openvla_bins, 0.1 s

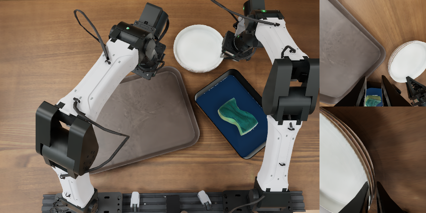R 227 -179 953, -32 20 93, 90 38 23, 11. L -21 -125 806, 15 6 99, 45 -89 -1, 22. Camera 890, -1 -30 -95

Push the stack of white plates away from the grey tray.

128 128 128 128 128 128 19 128 128 128 128 128 128 61
